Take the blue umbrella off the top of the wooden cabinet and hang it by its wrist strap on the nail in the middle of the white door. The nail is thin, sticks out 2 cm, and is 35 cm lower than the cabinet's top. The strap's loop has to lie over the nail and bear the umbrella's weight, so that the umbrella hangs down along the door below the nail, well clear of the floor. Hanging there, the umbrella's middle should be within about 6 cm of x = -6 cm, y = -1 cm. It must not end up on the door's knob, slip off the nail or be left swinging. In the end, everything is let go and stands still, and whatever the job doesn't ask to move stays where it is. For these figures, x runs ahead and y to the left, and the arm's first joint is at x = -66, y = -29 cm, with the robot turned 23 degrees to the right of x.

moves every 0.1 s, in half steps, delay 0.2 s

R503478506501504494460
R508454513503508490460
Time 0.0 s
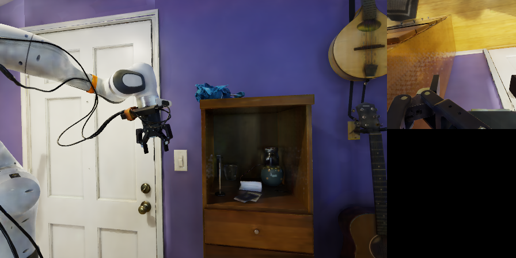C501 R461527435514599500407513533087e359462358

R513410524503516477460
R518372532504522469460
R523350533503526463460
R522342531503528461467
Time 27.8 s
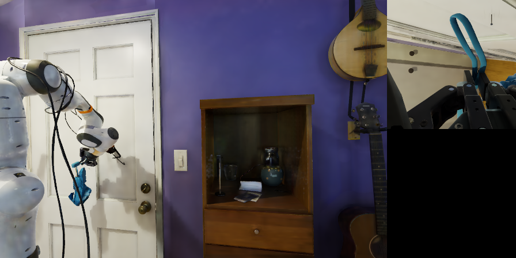C501 R331550526426550545557582502013e365460394

R485532512505500507490
R478546517509500509490
R475558522510500511490
R469572526512500513490
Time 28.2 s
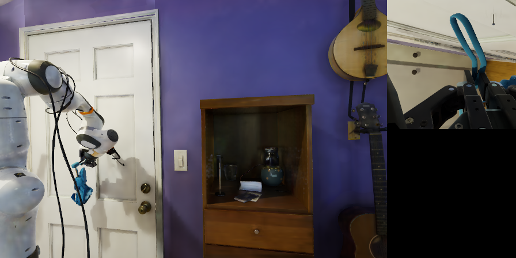C501 R329551527425547547554584503013e366460396

R468576531512500515490
R473566528510500511490
R475560527509500509490
R478546529509500507490
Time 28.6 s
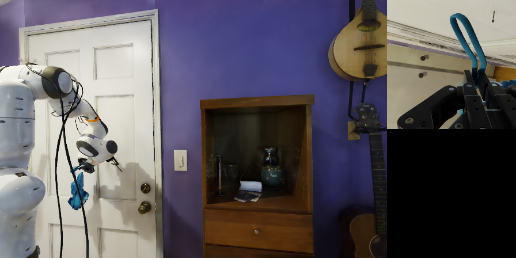C501 R325559529422538550548587508013e370462403

R476538529509500507490
R479526525507498505490
R481524523505498505490
R483522520505498505490
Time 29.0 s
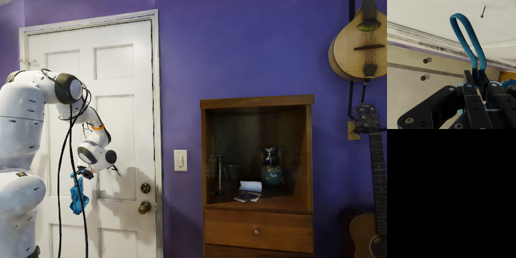C501 R323565530421533551544589511013e374464409

R481522521505498505490
R480522519505498505490
R480522517505498505490
R480522517505498505490
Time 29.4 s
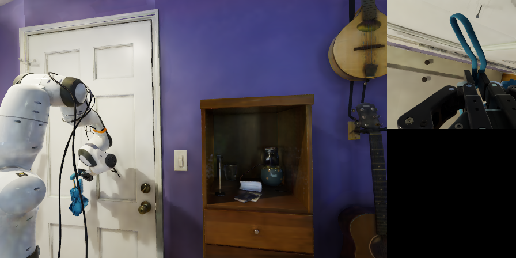C501 R322568532420531552543590512012e376466413

R482518517504498503490
R486514514
R488510514
R487506512
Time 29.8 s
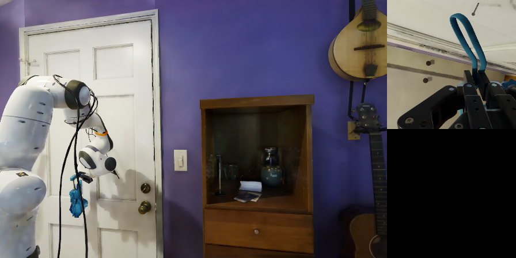C501 R321570532420529552541590513012e377467416

R489504510
R489506510
R489506508
R493506505
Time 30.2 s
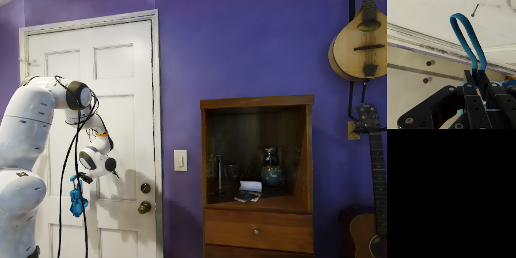C501 R321570533420528552541590514012e378468417

R497504504
hold
hold
hold
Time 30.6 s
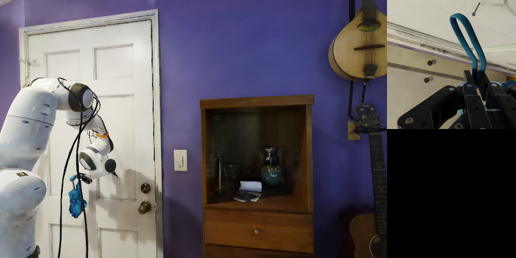C501 R319571534419527552540590515012e378469418

hold
hold
hold
R504500497
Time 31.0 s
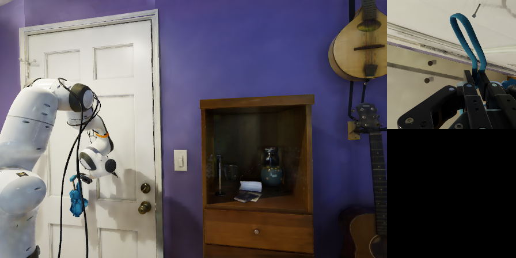C501 R319571534419527552540591515012e379469419

hold
hold
hold
hold
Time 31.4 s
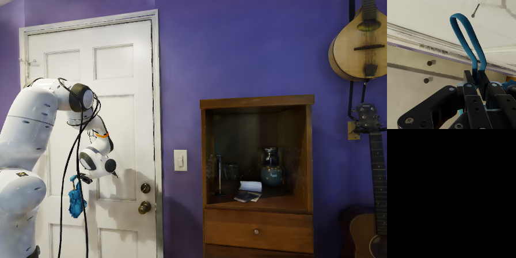C501 R319571534419527552540590515012e379469418

hold
hold
hold
hold
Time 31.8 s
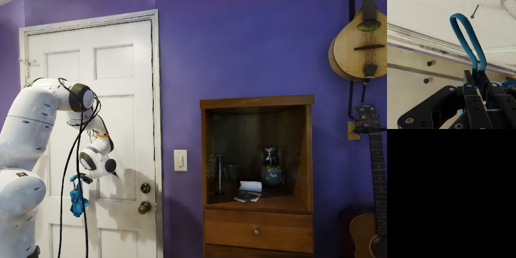C501 R320571534419527552540590515012e379469418

hold
hold
hold
R499502496
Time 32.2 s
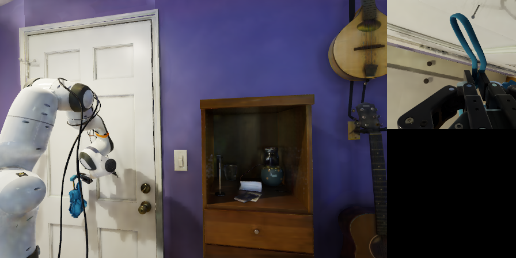C501 R319571535419527552540590515012e379469418

R499502496
R499502496
hold
hold
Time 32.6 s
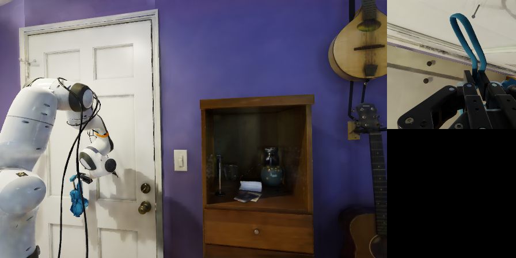C501 R319571534419528552540590515012e379469418

hold
hold
hold
hold
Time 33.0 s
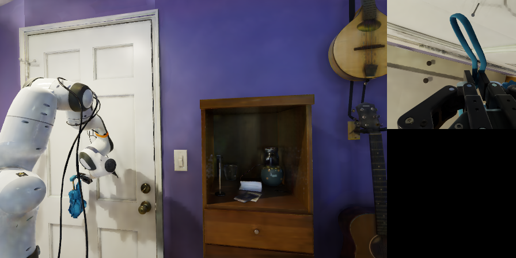C501 R319571534419528552541590515012e378469418

hold
hold
hold
hold
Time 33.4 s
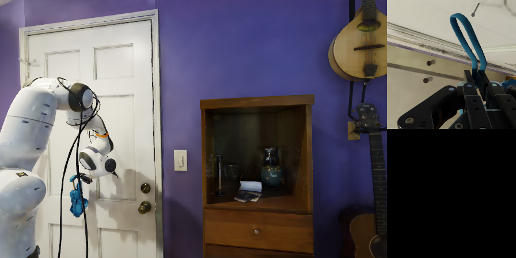C501 R319571534419528552541590515012e378469418

hold
hold
hold
hold
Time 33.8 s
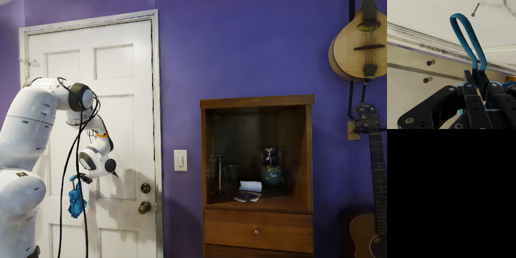C501 R319571534419528552541590515012e378469418

hold
hold
hold
hold
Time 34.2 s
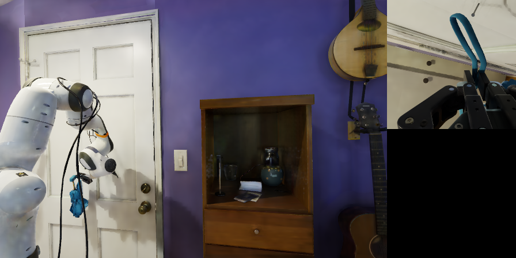C501 R319571534419528552541590515012e378469418

hold
hold
hold
hold
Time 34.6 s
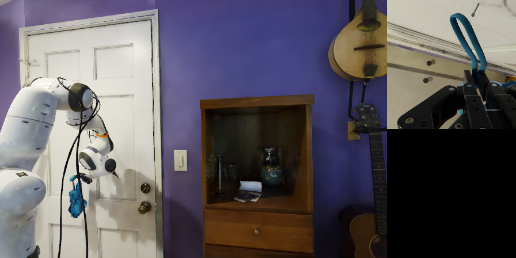C501 R319571534419528552541590515012e378469418

hold
hold
hold
hold
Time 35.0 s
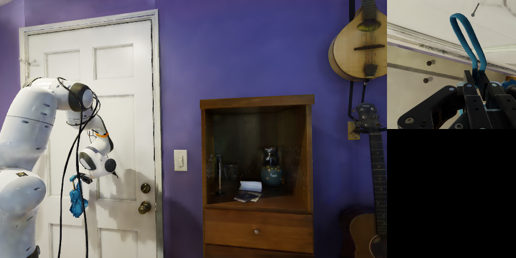C501 R319571534419528552540590515012e378469418

hold
hold
hold
hold
